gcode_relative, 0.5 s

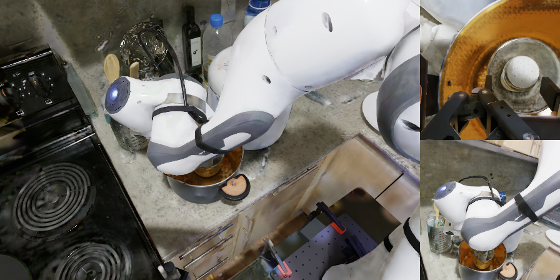R 511 120 122, 5 -49 -87, -100 0 -6, 60. Camera 101 348 784, 49 -32 -81, -55 -83 0

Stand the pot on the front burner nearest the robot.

G91 G1 X-66.2 Y65.6 Z30.8 A4.1 B1.9 C-32.3 S37.3
